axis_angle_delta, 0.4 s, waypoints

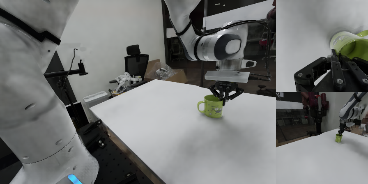R 640 -206 79, 1 -1 -100, -1 100 -1, 6. Camera 38 -309 399, 58 72 -38, 73 -67 -15

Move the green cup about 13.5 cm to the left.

position: -0.3 0.1 0.0; rotation: 0.97 -0.05 -0.26 0.4; gripper: 0.0
